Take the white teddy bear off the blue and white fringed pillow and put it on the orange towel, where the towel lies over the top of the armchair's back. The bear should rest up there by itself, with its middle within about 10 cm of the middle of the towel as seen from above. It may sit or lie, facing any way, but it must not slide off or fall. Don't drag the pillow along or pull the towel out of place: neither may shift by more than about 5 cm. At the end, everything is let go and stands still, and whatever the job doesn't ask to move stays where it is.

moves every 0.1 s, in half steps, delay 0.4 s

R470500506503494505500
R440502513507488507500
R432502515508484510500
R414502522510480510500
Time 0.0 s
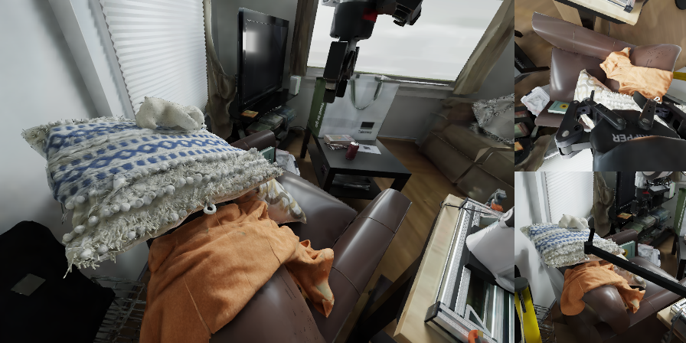C535 R545533363500600492445493417088e646438311

R405500528512478511500
R398498533514478511500
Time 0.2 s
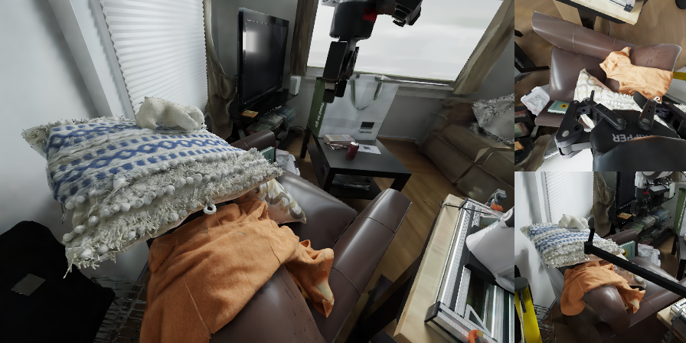C535 R543533363499600492445493417088e646438311

R394498532514476511500
R389500533514476513500
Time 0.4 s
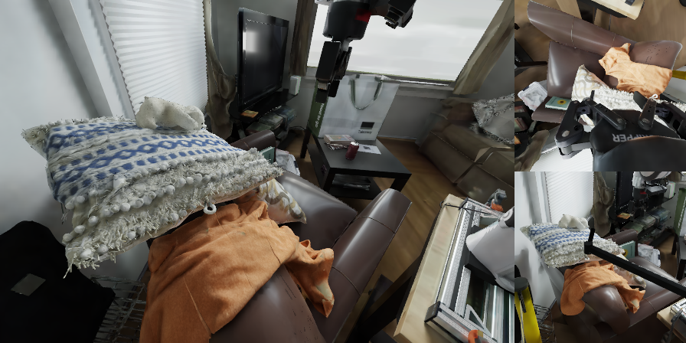C535 R539533363497600494448493415088e644438312

R389500533514476513500
R389500533514474513500
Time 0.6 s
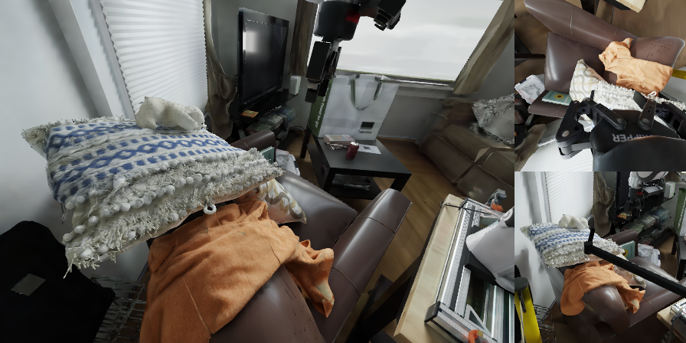C535 R534534364495600496451494413088e642438314

R389500533514474513500
R389498533514474513500
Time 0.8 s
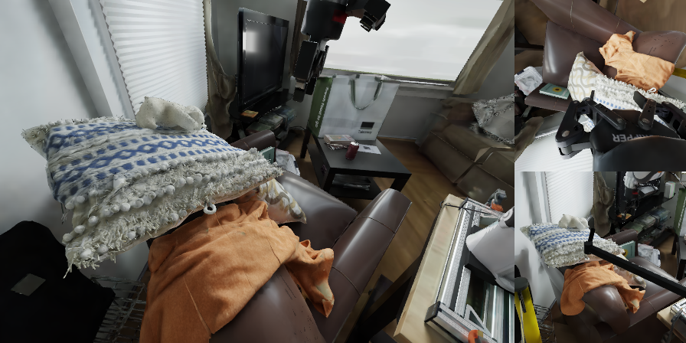C535 R527534365492600499456495411088e639439316

R387498533514476513500
R387498533514476513500
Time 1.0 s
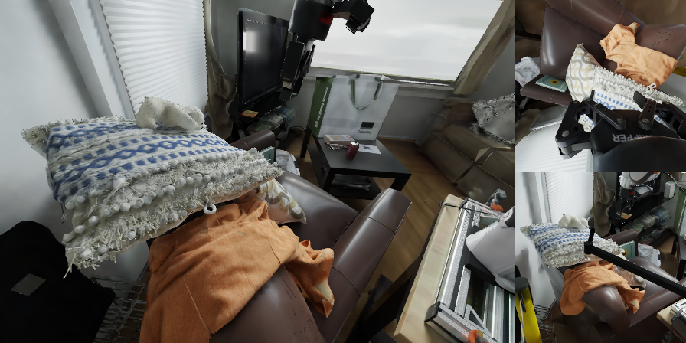C535 R518534367487599502462497408088e634440319

R387498533514476513500
R385498532516474513500
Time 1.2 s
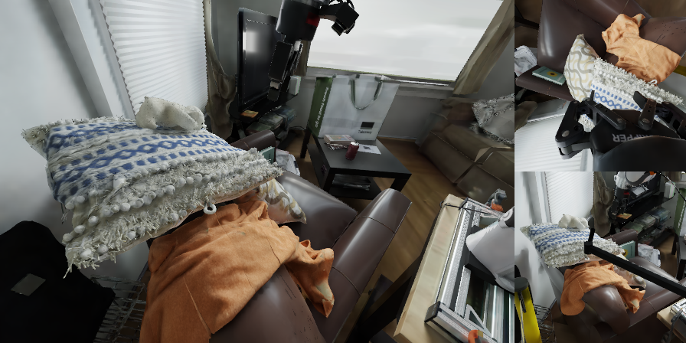C535 R511534369483599504467498406088e630441321

R385498532516474513500
R385498532516476513500
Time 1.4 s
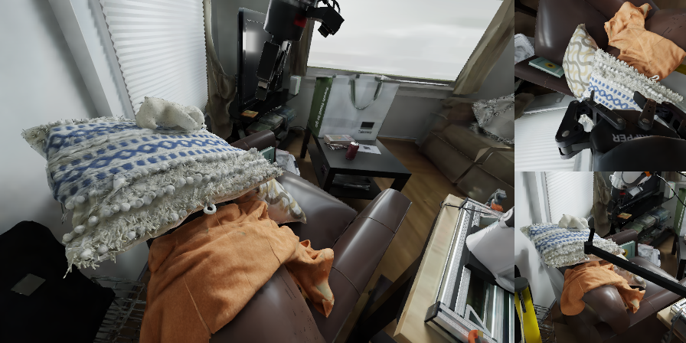C535 R504534371480598506472500404088e626443323

R384498532514476513500
R384498532514476513500
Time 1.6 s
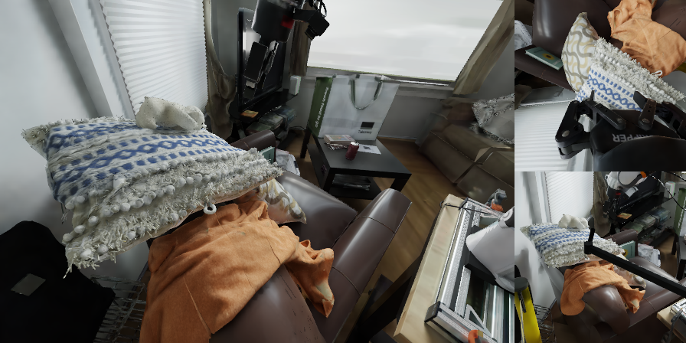C535 R499534372477597507476501403088e623444325

R384498532513474515500
R381498533515474515500
